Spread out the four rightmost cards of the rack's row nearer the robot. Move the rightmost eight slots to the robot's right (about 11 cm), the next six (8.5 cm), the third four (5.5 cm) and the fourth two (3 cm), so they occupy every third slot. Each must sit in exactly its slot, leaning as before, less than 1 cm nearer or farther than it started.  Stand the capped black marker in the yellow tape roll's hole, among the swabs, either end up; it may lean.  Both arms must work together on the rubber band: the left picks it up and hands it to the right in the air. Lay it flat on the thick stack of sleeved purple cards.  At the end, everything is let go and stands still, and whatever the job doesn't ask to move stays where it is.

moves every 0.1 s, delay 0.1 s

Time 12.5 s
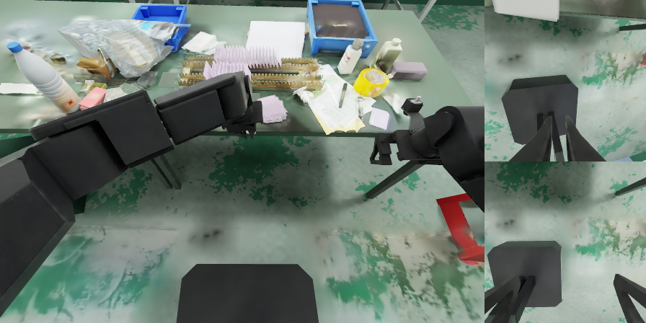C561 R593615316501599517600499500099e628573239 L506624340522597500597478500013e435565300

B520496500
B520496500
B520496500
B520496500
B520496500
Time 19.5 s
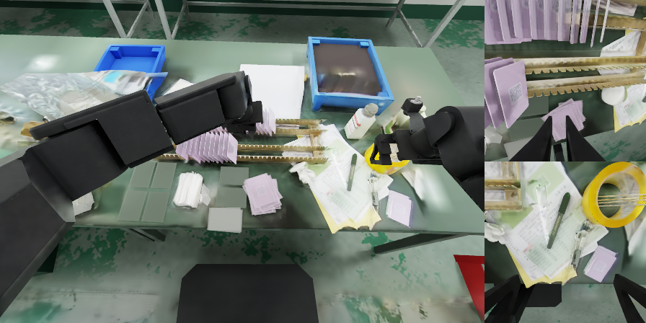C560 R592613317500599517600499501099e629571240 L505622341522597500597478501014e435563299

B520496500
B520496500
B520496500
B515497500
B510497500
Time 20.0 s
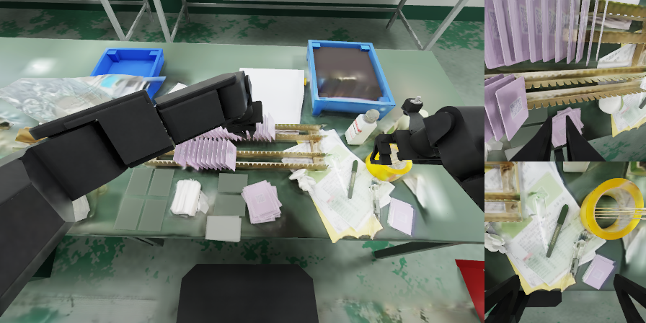C561 R591615317501599517600499500099e627573239 L504624341522597500597478501014e434565299

B505498500
hold
hold
hold
L486500496500501496500
L472501492500501493500
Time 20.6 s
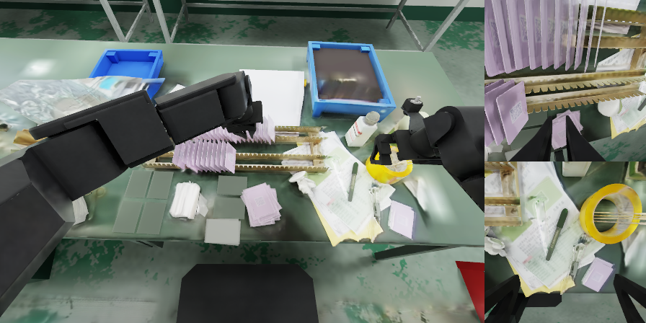C561 R593620316501599517600499500099e629578239 L505628341523597500597477500014e434569299

L461502488500500492500
L477507484498501494500
L486508482498502493500
L489505485500503492500
L482506485499501494500
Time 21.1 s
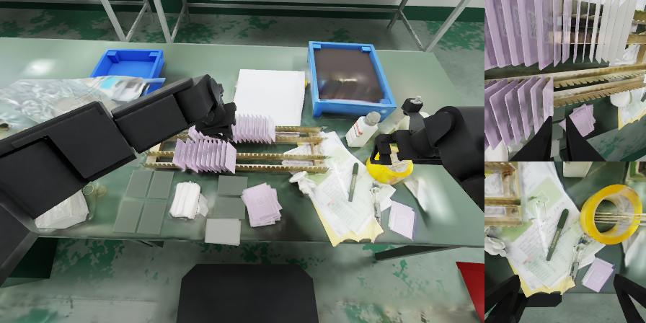C561 R593620316501599517600499500099e629578239 L491629338534594501594466497014e418571291

L481509486498500495500
L493505490499501496500
L503507491499501498500
L510509492
L511511492
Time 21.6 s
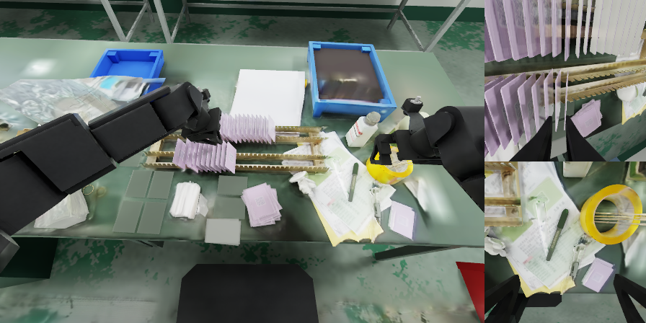C561 R593620316501599517600499500099e629578239 L484631337537593502593463498014e412573286

L510512492
L511512493
L513513493
L512514492498501498500
L511511491498501498500
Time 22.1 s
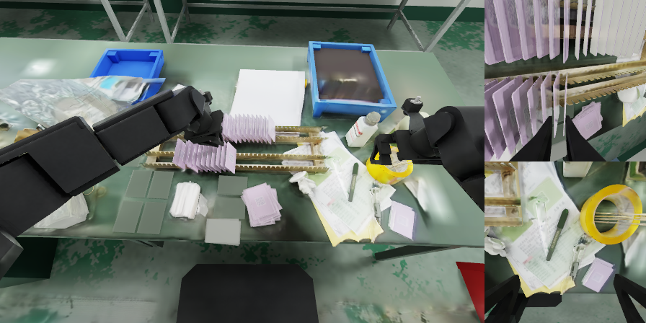C561 R593620316501599517600499500099e629578239 L486633337538593502593462498014e413574285

L508509492
L508506493
L508506493
L508506493
L508505493
L507504494
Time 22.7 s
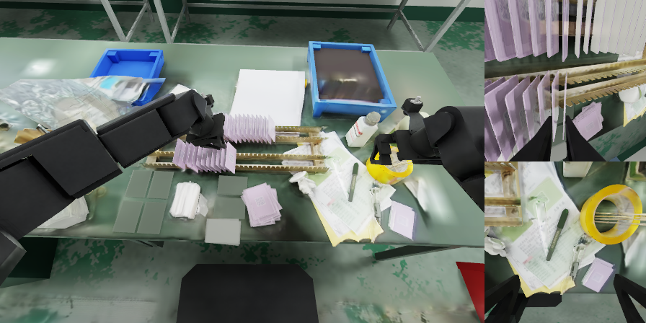C561 R593620316501599517600499500099e629578239 L487636335539592501592461498014e414575285

L504502497
L502501499
hold
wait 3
L501502500499500501500
L503504500
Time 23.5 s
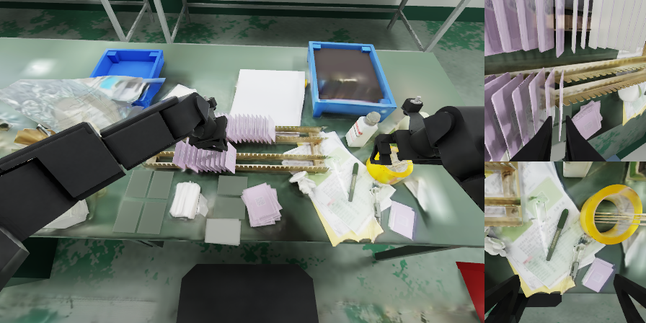C561 R593620316501599517600499500099e629578239 L488636335539592500592461498014e415576285

L505506501
L505507500
L504509499
L504511498
L504512498
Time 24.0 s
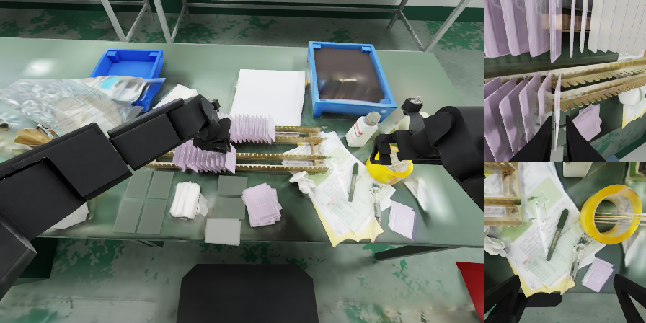C561 R593620316501599517600499500099e629578239 L491639335539592499592461498014e417577286

L504511499
L502507500
L500503500
L499501500500501501487
L499501500500500501487
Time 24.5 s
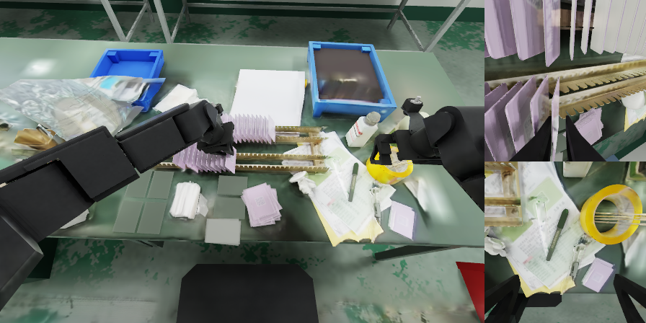C561 R593620316501599517600499500099e629578239 L492642335539592499592461498003e419579286

hold
hold
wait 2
L498490500500500503500
L496479500500501505500
L500470500500502506500
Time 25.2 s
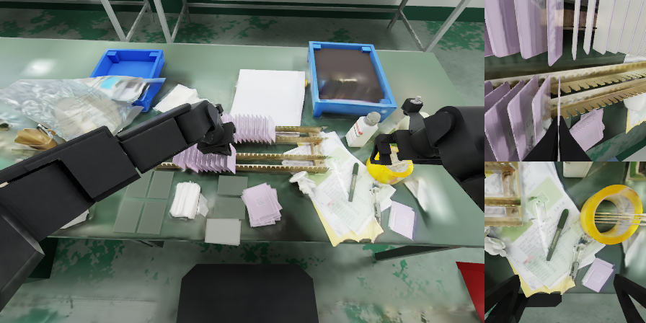C561 R593620316501599517600499500099e629578239 L492642334535594498594465500001e421578287

L506463502502502505500
L521470507504502503500
L534480505503502501500
L536488501502503500500
L535490502502502500500
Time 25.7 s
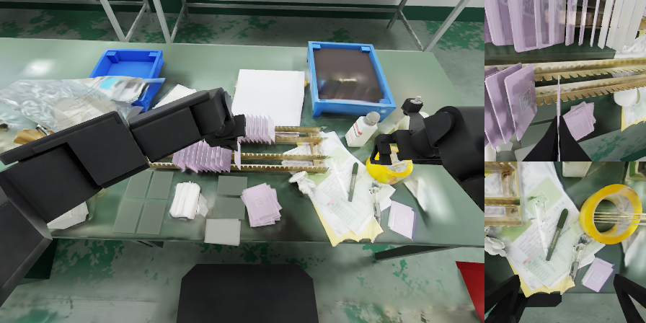C561 R593620316501599517600499500099e629578239 L502633332528596497596472498001e427574293

L529490507
L527490508502500501500
L526492506
L520495507
L517497507502500501500
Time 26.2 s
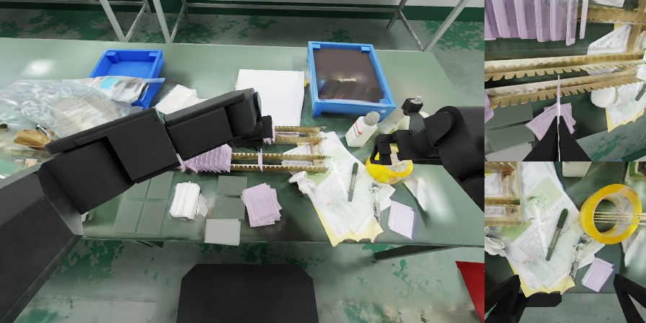C561 R593620316501599517600499500099e629578239 L515633332527596497596473498001e439575296

L515496507
L508494508
L503497509
L500500509
L502501507
